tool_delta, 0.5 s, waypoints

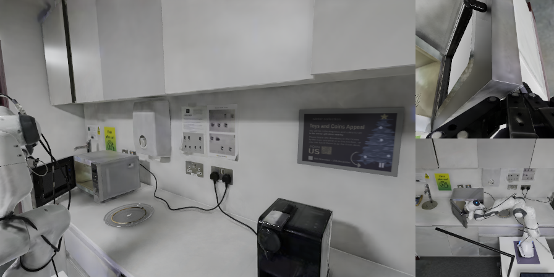R -1030 314 1151, -25 75 62, -92 2 -39, 0. Camera 554, 0 13 99, 100 1 0

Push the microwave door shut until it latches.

R554386482523495527499
